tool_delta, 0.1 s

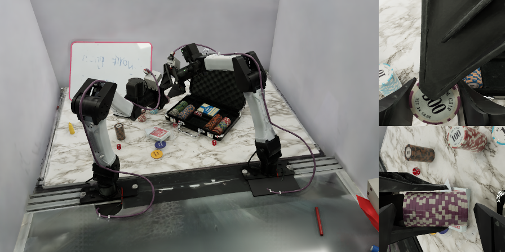R -107 765 1184, -88 48 -2, 38 72 57, 84. L -119 782 1162, 53 16 83, 84 -1 -54, 40. Camera 928, 0 63 78, 100 0 0

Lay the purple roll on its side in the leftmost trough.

R500500500499501501459 L498500500500499500460
